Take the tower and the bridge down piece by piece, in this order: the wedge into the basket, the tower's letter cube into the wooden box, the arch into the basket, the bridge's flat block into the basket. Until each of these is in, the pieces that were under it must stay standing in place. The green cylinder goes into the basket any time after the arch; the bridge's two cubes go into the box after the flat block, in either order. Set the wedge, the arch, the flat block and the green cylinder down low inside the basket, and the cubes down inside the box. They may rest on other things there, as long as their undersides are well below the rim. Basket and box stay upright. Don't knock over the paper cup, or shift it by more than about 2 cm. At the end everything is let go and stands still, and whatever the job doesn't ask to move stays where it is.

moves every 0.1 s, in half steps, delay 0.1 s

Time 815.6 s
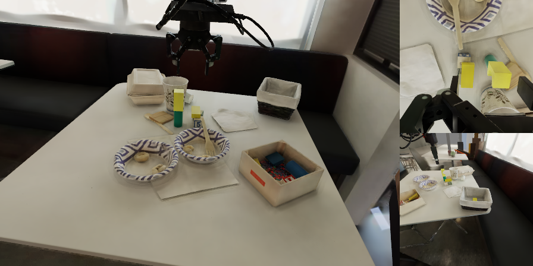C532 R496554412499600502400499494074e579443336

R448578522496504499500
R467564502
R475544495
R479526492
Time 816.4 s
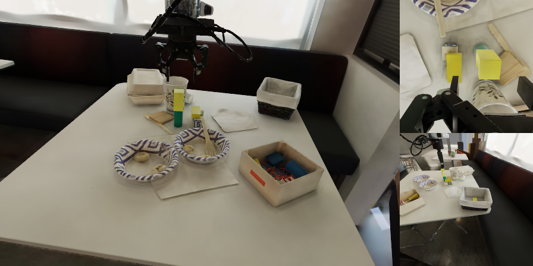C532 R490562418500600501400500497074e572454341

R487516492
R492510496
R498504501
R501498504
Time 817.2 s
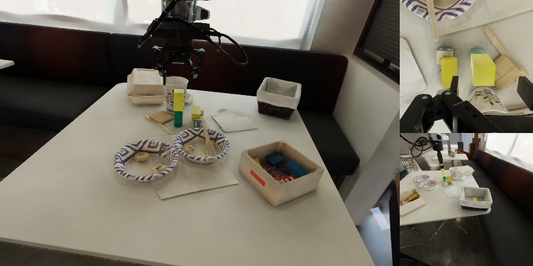C532 R488565417500600500400500498074e571456341

hold
hold
hold
hold
R502516499
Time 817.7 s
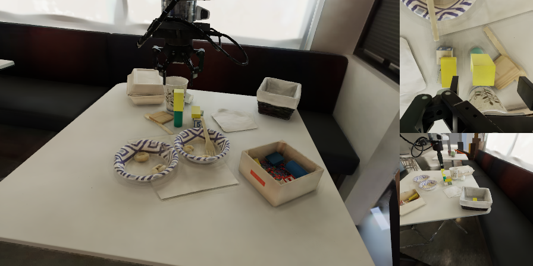C532 R488565417500600500400500497074e571456341

R501534502503500501500
R503544501500500500500
R504550499
R504540501
R501524504
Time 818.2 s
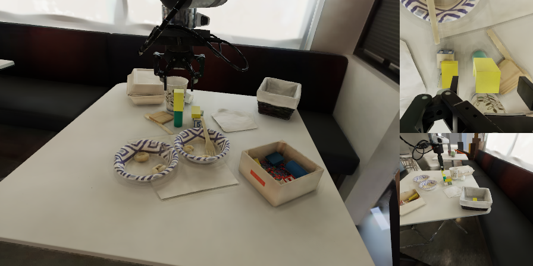C532 R489569417500600499400500497074e570457342

R499512504
R499504503
R497502503
R497502503
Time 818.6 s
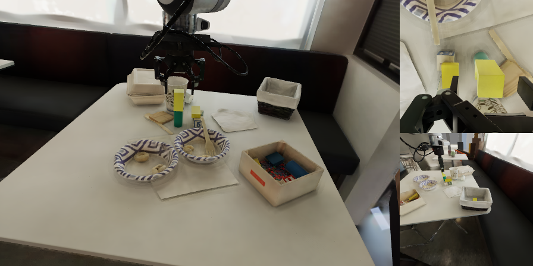C532 R489571417500600499400500497074e570458342

R498504501503500501460
R502504499500500500460
R501502497500500500460
R501500497500500500460
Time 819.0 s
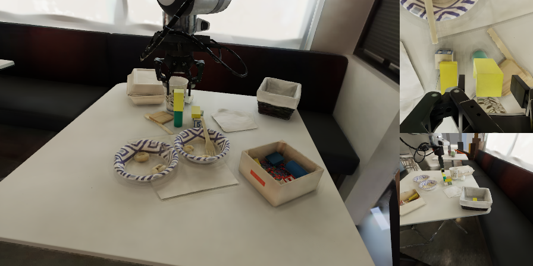C532 R488571417500600500400500497054e570458342

R500500500500500500460
R502498499500500500461
R502478499500500500470
R502458499500500500471
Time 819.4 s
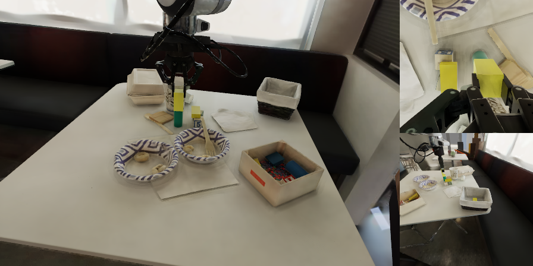C532 R488572417500600500400500497030e570458342

R516434505500502500471
R535414510
R582428522499504498490
R626448534497506497490
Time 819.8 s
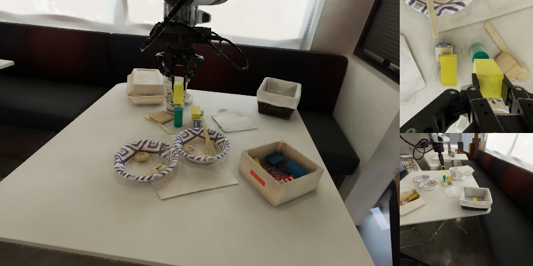C532 R489565420498600502400498497030e572455342

R669472544494508495490
R692486551495508497490
R698492556497508499490
R695492554498508501490
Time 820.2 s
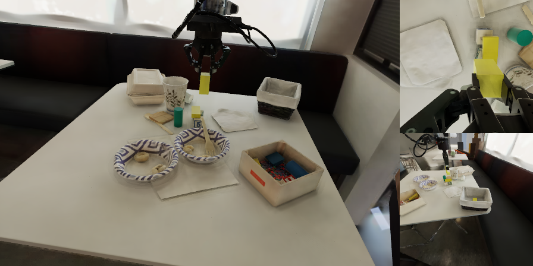C532 R508561427500600501400500501030e579449342

R690490552500508500490
R683486550500508500490
R679486551501508502490
R678486553501508502490
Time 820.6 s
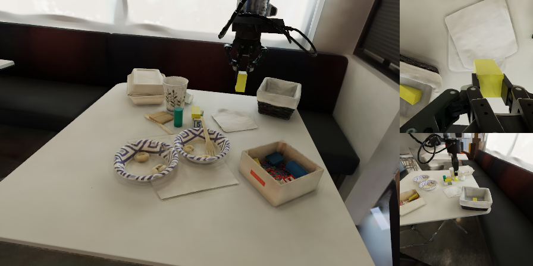C532 R538562439500600500400500506030e589443344

R667486552501508502490
R656488550501506502490
R612488536
R575490525501502502490
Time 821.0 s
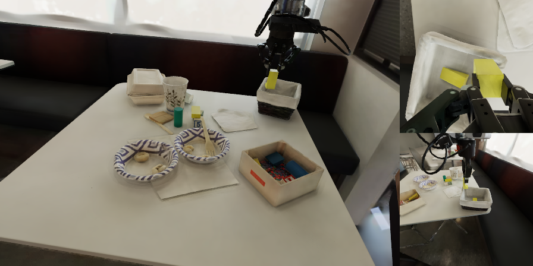C532 R568561449500600500401500511030e598441347

R530506516
R501522510504500501490
R488562510
R486600509
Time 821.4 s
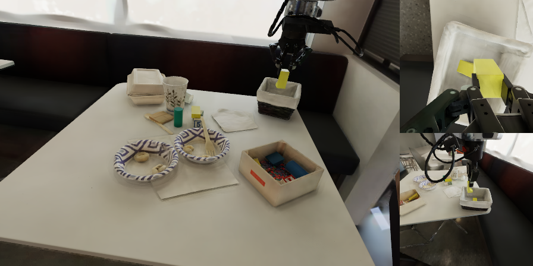C532 R576562451499600501401499512030e601442348

R488614508
R490614509
R494588506
R494560502496498501490
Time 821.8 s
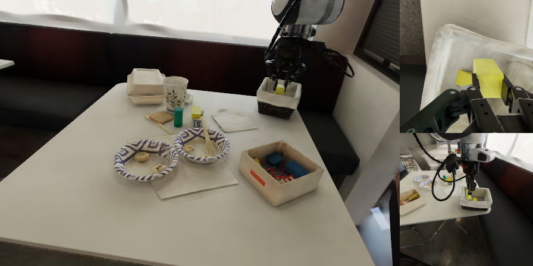C532 R576578451500600501401500512030e599447352

R493528504
R490508509
R490498514
R490496514
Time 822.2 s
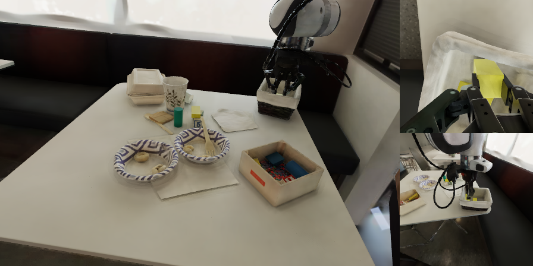C532 R576584449500600500401500512030e598450355

R490496514
R489498512
R491498511
R495502506
